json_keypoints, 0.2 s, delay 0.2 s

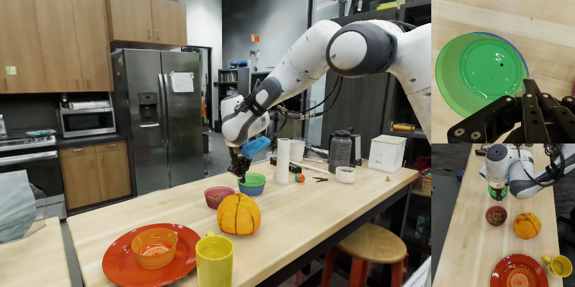R 653 3 72, 2 -21 -98, -17 96 -21, 2. Camera -49 645 463, 78 -57 -24, -59 -81 -2
{"arm": {"points": [650.2, 27.4, 189.2, 654.9, -7.9, 74.0, 651.2, 13.2, 69.5]}}

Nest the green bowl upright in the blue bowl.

{"arm": {"points": [651.3, 24.6, 180.9, 656.6, -9.4, 65.6, 653.3, 9.9, 61.5]}}
